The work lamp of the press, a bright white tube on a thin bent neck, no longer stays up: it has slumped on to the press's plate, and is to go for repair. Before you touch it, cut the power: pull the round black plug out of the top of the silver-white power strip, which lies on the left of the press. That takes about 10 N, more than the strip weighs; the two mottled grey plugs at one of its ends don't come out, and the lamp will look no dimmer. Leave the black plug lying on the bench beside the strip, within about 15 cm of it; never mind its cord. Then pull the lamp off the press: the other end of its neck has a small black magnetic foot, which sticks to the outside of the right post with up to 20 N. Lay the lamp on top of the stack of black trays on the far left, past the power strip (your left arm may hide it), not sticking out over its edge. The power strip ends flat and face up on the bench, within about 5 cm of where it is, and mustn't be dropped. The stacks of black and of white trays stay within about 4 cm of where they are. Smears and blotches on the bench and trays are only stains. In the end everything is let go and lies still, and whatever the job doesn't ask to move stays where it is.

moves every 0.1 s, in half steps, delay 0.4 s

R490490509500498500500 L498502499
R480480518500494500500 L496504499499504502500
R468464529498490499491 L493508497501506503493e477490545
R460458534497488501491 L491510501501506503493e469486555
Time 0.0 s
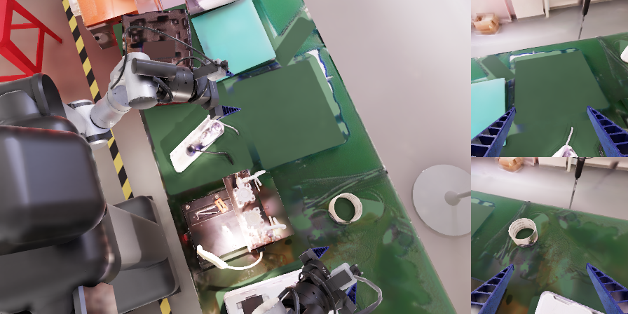C574 R567736252565560547559499419104e466711196 L501729370582554517518504402104e395729346

R458452540497486501495 L491512495500508504500
R456454539497488501493 L491512497500506504494
R455452541498488499493 L490512498500506504495
R455452541498486499500 L489512500501506503500e478488530
R472468528498490499500 L493506502e480488531
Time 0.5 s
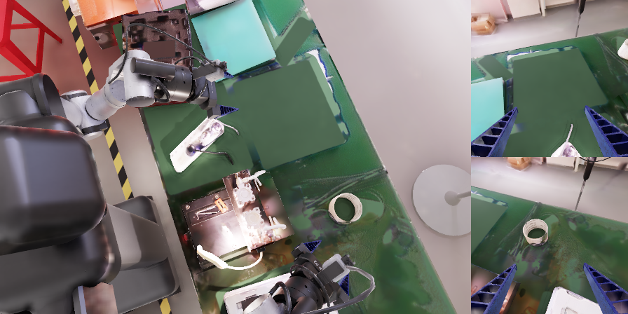C574 R558728259560562551565499424096e467710196 L499731369582556513513504401097e391727352

R471470527498490499494 L493510497500504504494
R459466536497488501494 L492510493499506504494
R458458540498488499500 L491512497500506504500
R456472543498486499495 L487514500500508504494
R453482546497486501500 L485514499500510504494
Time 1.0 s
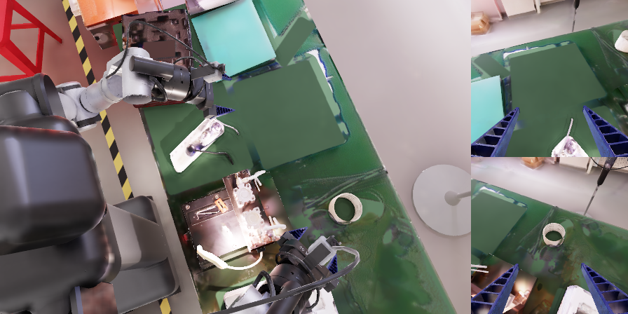C574 R549718267554563555572499431087e471707196 L497733368581557510508505400091e387725357

R452492548497486501495 L485516501500510504491
R451496550498484499500 L485516499500510504494
R452500548499486502500e514488503 L485516499500508504492
R452498548499486502500e516484502 L485516499500508504494
R455498545496486500494 L485516499500510504491
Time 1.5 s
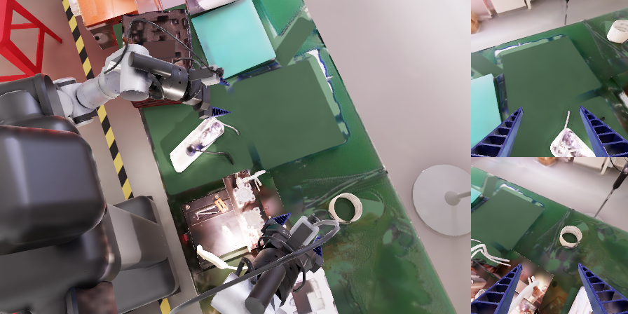C574 R537712278548564560579498439079e476704199 L495736367580560502499505400080e384724360

R453498546497486501494 L485516499502510505494
R452498548497484501494 L485516499502508505491
R452500548497484501500 L486516497500510506494
R454500549499486502495e520484514 L486516497500510506492
R453500546499486502500e521480512 L485514501500508504494
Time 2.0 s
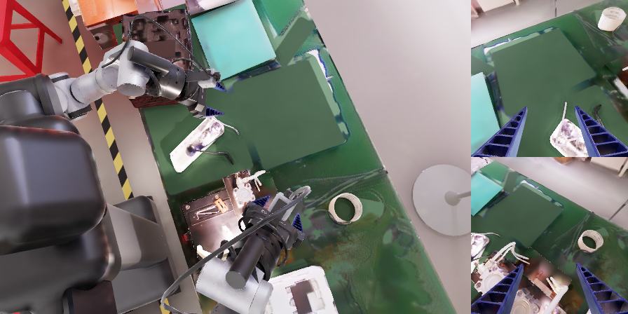C574 R526712290539566564586498449073e480702202 L491739366577563496490506401068e381722362

R454500545498486499495 L484516498500510504491
R453498546498486499500 L485516499500510504494
R453502546497486501500 L485516499500508504492
R454504545497486501500e521484525 L485514499500508504494
R453514540497490501500e515488518 L486514497500510504491
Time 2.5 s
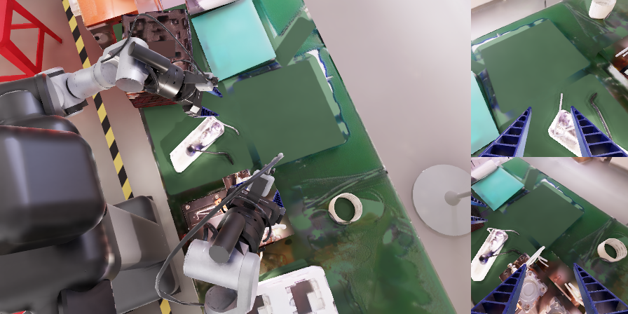C574 R514712302530568567592499460066e484700207 L488743364574567489480505402055e378720365

R453520534498492499500 L485516499500510504494
R448524536500492500500 L485516499500508506492
R449526534499492502500 L485516499500508506494
R447528534499492502500 L486516497502510505491
R449528534500494500500e500506523 L486516497502510505494
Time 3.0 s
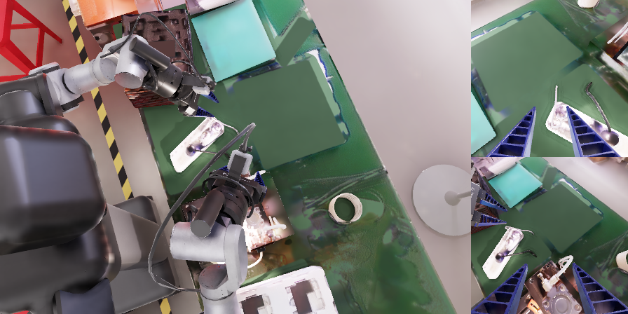C574 R503714312523569568595499469065e487699214 L484747363570569483471505404043e376718367

R447528534500494500500e500504523 L485516494500510506491
R450528532498492499500 L483518494500510506494
R447528534497492501500 L485518494500510504491
R450528532499494502500 L482518496500510506494
R450530532499494502500 L484516496500510506492
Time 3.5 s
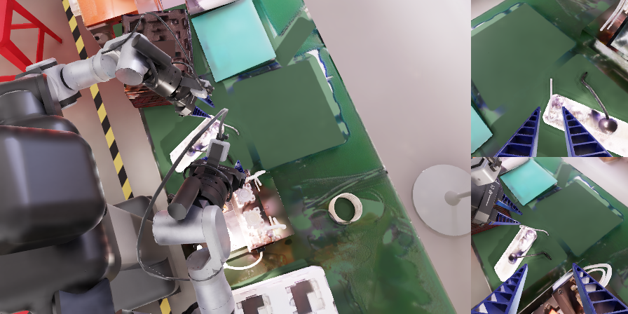C574 R491721320520569569596499473065e485703221 L481750362565573477463504407030e375716370

R450530532497494501500 L484516496500510506494
R450530532497492501500 L485516494500510504491
R450530531500492500500 L485516494500512504494
R456536526 L485516494500510506493
R459542519499496502500 L484516496500510506500
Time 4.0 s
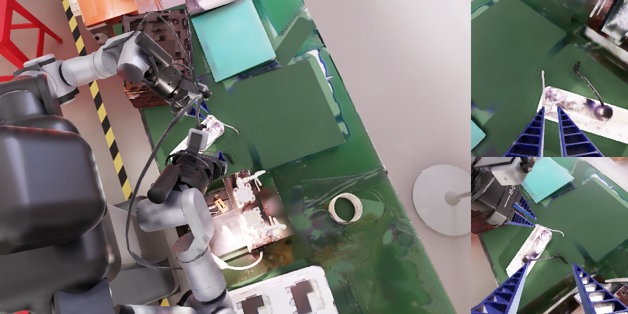C574 R478728329515570569598500479065e483706228 L477754361559575472454503411018e375714372

R469552508e484516496 L488514493500510504500
R478560502 L487516495500510504500
R484564496 L491510497500508504493
R484556496 L494508500501504503493
R489540496 L497504497
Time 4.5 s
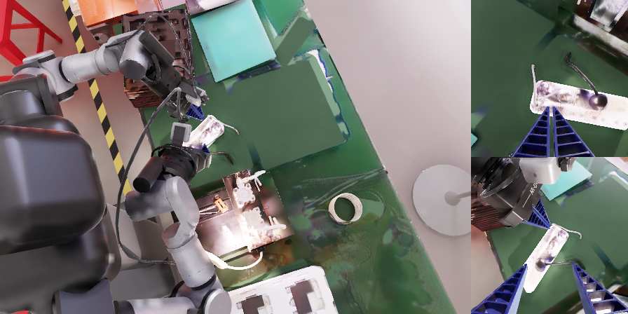C574 R468737335512570571599500483065e478711232 L474757360554578467446501416007e375713373

R493532497 L497502497
R494530498
R493528497
R494522498
R496518499
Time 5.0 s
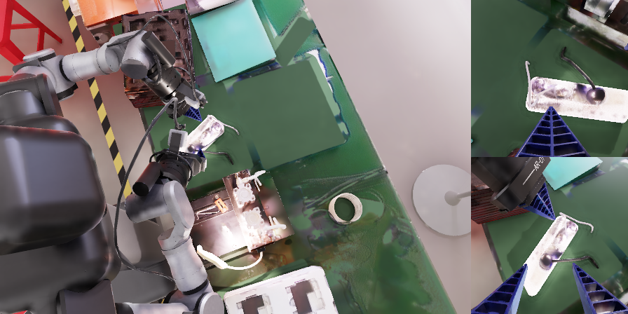C574 R465749335512570570599500483065e474714228 L472759359551579465443501418000e375713374

R496514499
R497514497
R496514499
R496514499
R496512499
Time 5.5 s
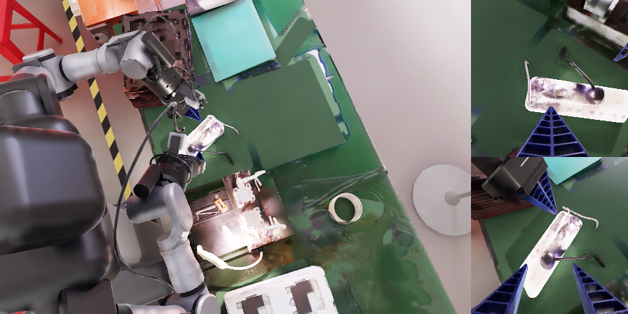C574 R464754335512570570599500483065e472716227 L472759359551579465443501418000e375713374

R498506499
hold
hold
hold
R500514504500500500495 L498510495
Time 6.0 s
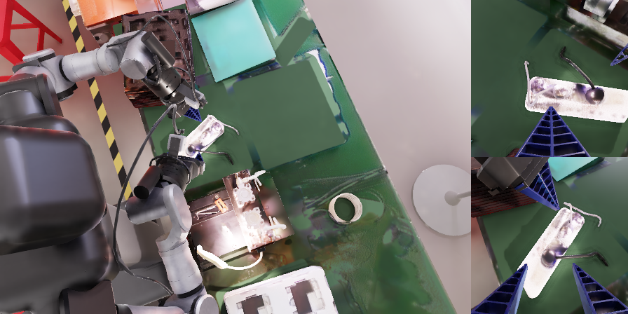C574 R463756334512570570599500483065e471717226 L472759359551579465443501418000e374713373

R499524508498500499495 L495520490
R498542512498500499492 L492534482
R497550518500500500494 L491544478
R500550517499500502495 L492546482
R500540517 L495542492
R501528513 L498530499
R498520510 L498522499
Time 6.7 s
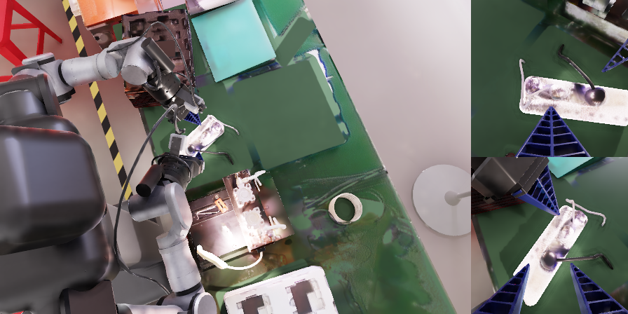C574 R464764337513571570598499483056e470718227 L471765356551579466443501418000e373714371

R498508506500500500493 L500512500
R497502503500500500493 L496510500
R500500500 L500500500500500500500
L500500500
hold
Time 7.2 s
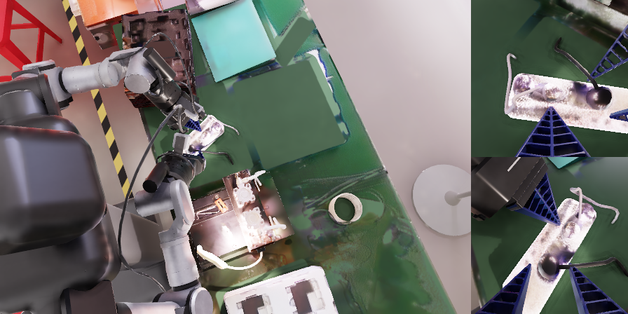C574 R464770340512571570598500483051e468719229 L471770355552578465443502418000e372716368

hold
hold
hold
R500500500500500500494
R500500500500500500494 L499504502
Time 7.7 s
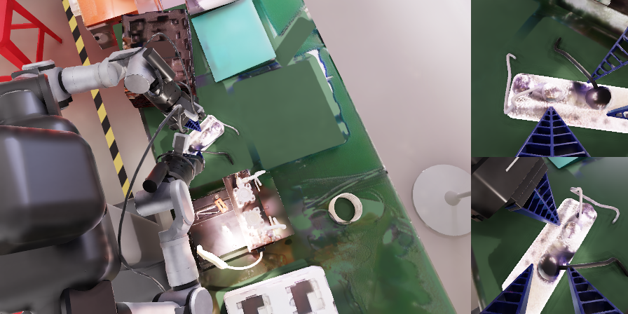C574 R464770340512571570598500483048e468719229 L471771355552578465443502418000e372716368

R500500500500500500460
R500500500500500500460
R502500501500500500467
R502500501500500500467
R502500501500500500467
R502494501
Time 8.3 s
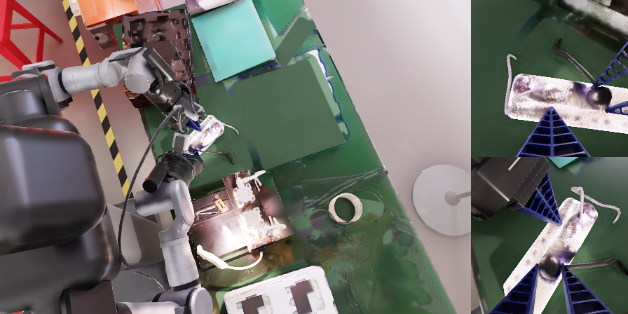C574 R464770340512571570599500483034e468719229 L471771355552578465443502418000e372716368

R502490501
R502480501
R501472503
R500470504 L497504501
R499486502
R499488502
R500486500e513490505
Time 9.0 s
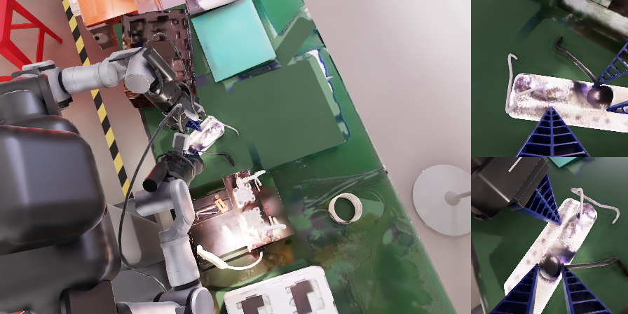C574 R464767340512571569599500483034e468719229 L471771355552578465443502418000e372716368

R499484502e515490506
R497486501
R496486500
R497488501
R499492502
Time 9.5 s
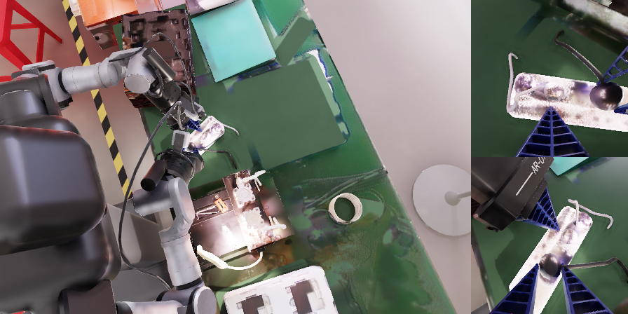C574 R465764340512571570598500483034e470717230 L471771355552578465443502418000e372716368

R499496502
hold
hold
hold
hold
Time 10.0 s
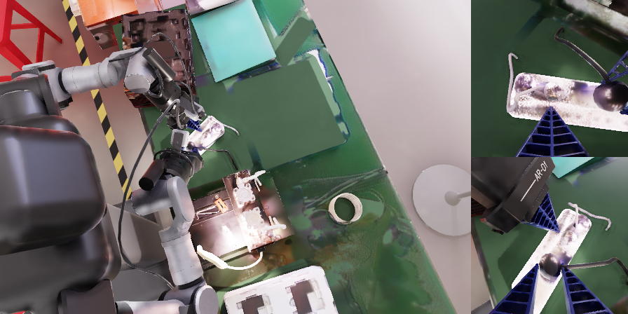C574 R464762340512571570599500483034e471717231 L471771355552578465443502418000e372716368

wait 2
R511500500500504500490 L495492502501500503514
R523500500500510500490 L494480504501500503506
R540500500500516500490 L487456517500500500515
R551502502500520500490 L481438527501502498511
R542502501498516499490 L484452526503500499509
R542502501498516499490 L491468514501500498507
R555500501500522500490 L492474505498502499506
R562506500501526498490 L493478506500502500506
R559510501500524500490 L497482501
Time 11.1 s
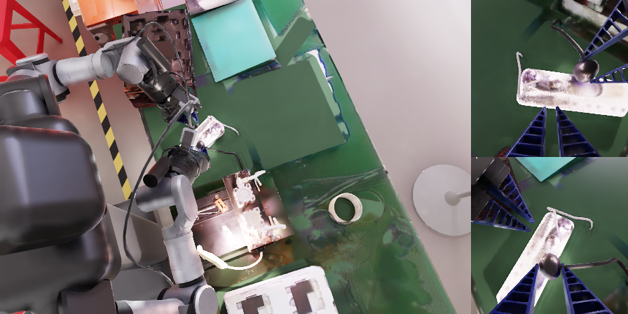C574 R473762340521571567596500471034e471717232 L468762359551579466443501418017e370713371

R548528498499524502490e499498515 L496484499499502502505
R543540499498524499490e494502515 L496484499
R530554499498520499490 L500482500498502499505
R528556500498522499490 L500482500
R518552496498516499490 L499482502500502500506
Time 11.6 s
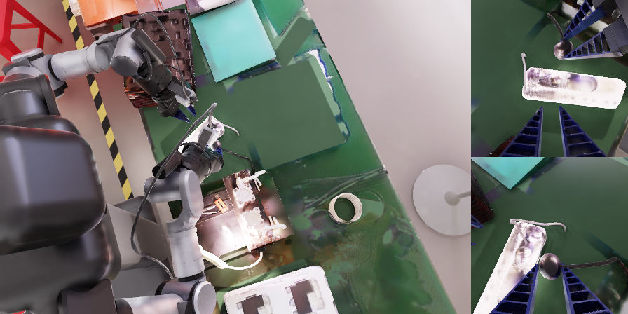C574 R487764341535570562587501450034e469718235 L466757360550579464442500418026e369710373

R509542499500510500490e500498511 L498482499
R506534496e511494504 L498482499500502500505
R503524497 L498484499
R501516496 L500484500498502499505
R501510496 L499482497
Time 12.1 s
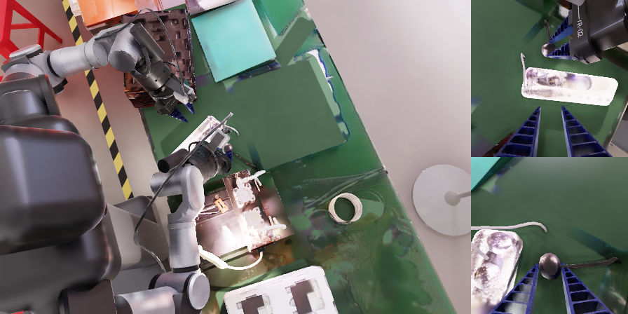C574 R493775341544570556577501437034e466719239 L465754360549579463442498419034e369709375

R501504498 L497482501500502500505
Re516488502 L498482499
R499504497498498499519e520486503 L498482499500502500505
R501502498499498497519 L498482499
R501482498500500500520 L500482500498502499505
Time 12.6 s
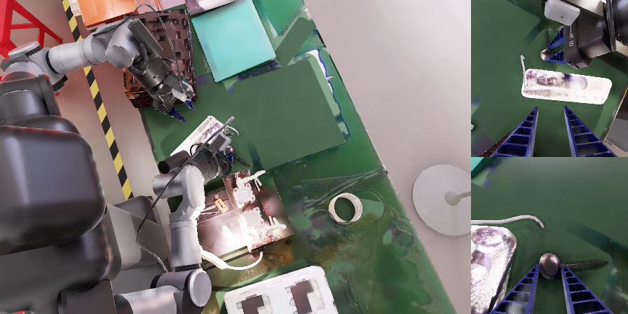C574 R494778341545570555577500437034e467718239 L464751360549578461441497420041e369708376

R500460500499500502507 L498484499
R502436501 L499486502500502500505
R502428501 L498486499
R502430501 L501486498
R500428500e537468510 L499488497
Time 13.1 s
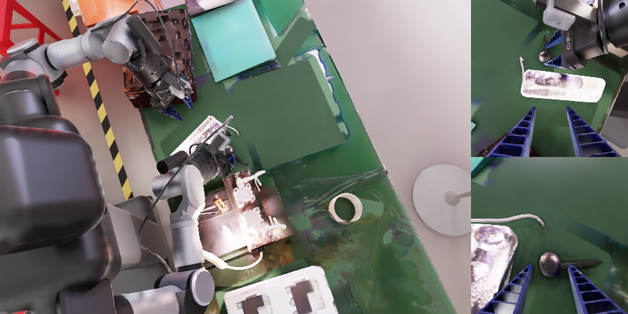C574 R494775340544571555578500437055e470716239 L463747360548578460440496420047e369707378

R498426499e539466510 L498488499500502500500
R500424500 L498488499
R500456500 L500490500
R500458500 L501492498498502499505
R499452497 L501494498498502499505
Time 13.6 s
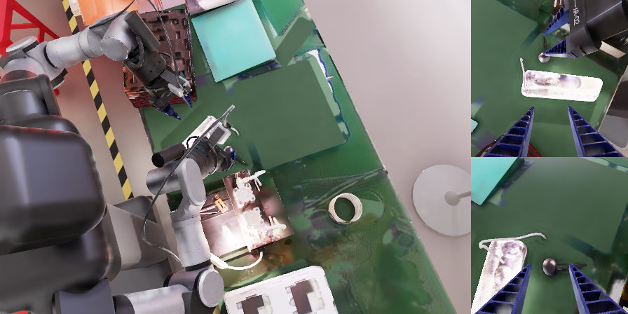C574 R493757340544571555578500437055e475712241 L462745360547578459439495421050e369706379

R499444502 L501494503
R497456501e527466512 L502494501
R497464501e528466510 L502494501
R501478496 L501496498
R499484497 L501496498
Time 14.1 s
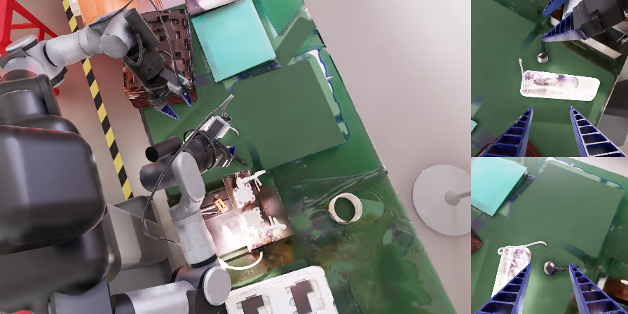C574 R494745340544571555578500437055e480707243 L462744360547578458439494421055e369705379

R501484498 L501496498
R501484498e519472505
R498486499e522470504
R501488498
R499490497
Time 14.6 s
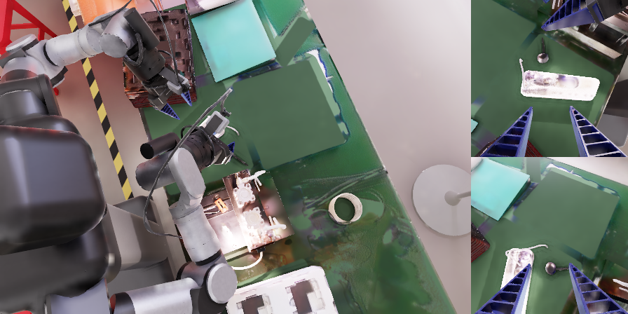C574 R493739340544571555578500437055e483703245 L462744360547578458439494421055e369705379

R500490496
R501490498e518474503
R501496498e516476502
hold
R499502497
